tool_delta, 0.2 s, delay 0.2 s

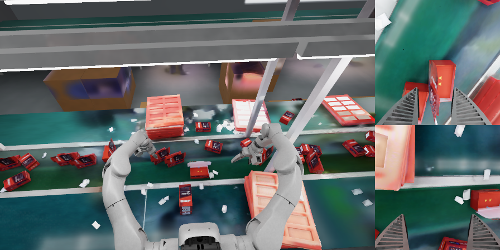R 357 1124 687, -25 96 9, -97 -25 -6, 118. L -274 1158 790, 7 95 31, -59 -21 78, 62. Camera 1324, -1 73 68, 100 2 0

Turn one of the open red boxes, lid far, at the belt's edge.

R500500500500500500501 L499499528500500503501
